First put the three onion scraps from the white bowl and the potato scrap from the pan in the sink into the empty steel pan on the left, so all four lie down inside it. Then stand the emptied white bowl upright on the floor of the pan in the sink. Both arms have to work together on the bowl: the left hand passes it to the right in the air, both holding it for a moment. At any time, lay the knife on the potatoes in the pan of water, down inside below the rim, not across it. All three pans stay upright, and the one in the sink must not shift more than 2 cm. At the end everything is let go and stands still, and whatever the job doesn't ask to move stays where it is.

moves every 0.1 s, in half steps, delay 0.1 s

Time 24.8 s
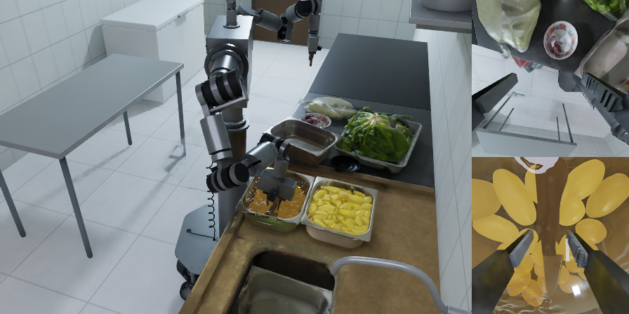C535 R537791577490599505410489542041e499712529 L601713781500600500490500401078e572670828 E500554

R500488500
R500474500
R500446500500500504500
R500422500503500510500
R499418492505500512515
R496420482505500512515e517486490
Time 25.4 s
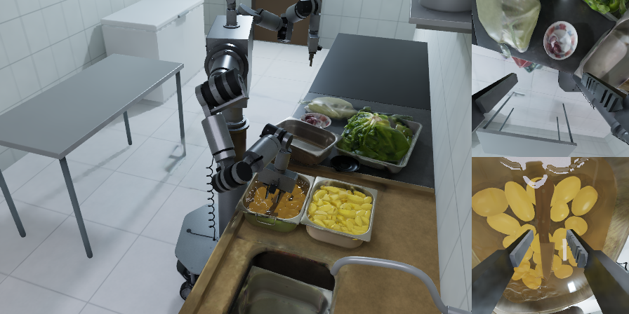C535 R536779577485599506410484542046e501710527 L601713781500600500490500401078e572670828 E500554

R492428465505500512500e504480481
R489438451505500512500
R485444437503502512500
R485448435503502512500
R492472463503502506500
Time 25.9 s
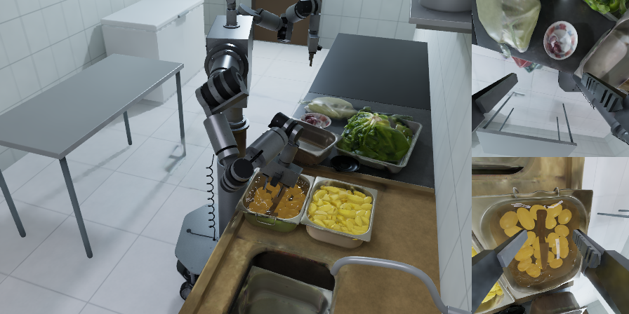C535 R533761565474596510413472541056e502703521 L601713781500600500490500401078e572670828 E500554

R499494490
hold
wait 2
R508500497500502500500e500502502
R529504489501508494500e498504502
R556508476502514486500e492506501
